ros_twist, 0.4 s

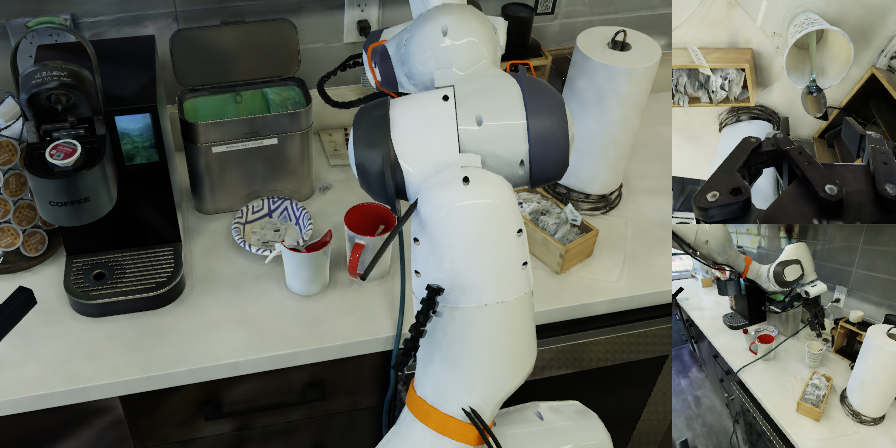R 736 -205 208, 21 -35 -91, 90 44 4, 56. Camera -376 210 974, 74 -11 -66, -15 -99 0

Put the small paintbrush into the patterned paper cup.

twist: {linear: {x: -0.096, y: 0.079, z: -0.011}, angular: {x: 0.15, y: -0.06, z: 0.24}}
gripper: {position: 0.056}
